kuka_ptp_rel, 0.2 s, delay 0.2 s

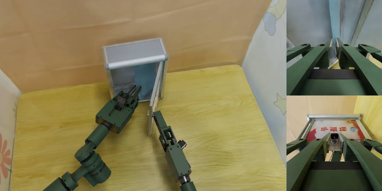R joints 101 -90 9 82 -82 -67 8, 434 -47 141, 97 22 0, 0 1 -100, 21. L joints -95 -93 145 -89 38 30 -43, 589 12 85, 78 -55 -31, -57 -82 0, 8. Camera 67 47 953, 49 -6 -87, -11 -99 0

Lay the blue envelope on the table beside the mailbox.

R: GRIP(19.5)
L: PTP_REL {A1 -0.64, A2 -0.75, A3 -0.19, A4 1.14, A5 -0.06, A6 -0.21, A7 -0.03}
L: GRIP(7.8)
